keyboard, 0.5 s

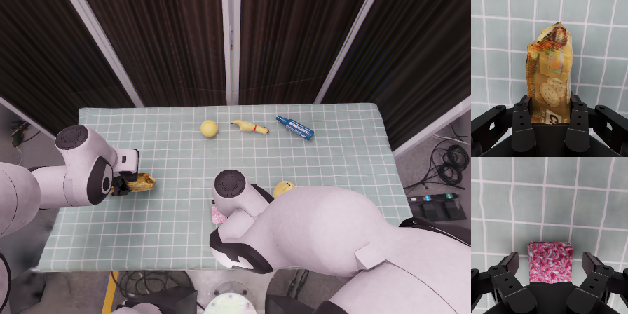R -13 874 172, 0 100 0, 9 0 -100, 80. L -360 836 264, -1 100 0, 9 0 -100, 40. Camera 894, 0 92 39, 100 0 0

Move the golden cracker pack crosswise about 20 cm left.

R> a1 f1 w1 L> f13 w1 x14
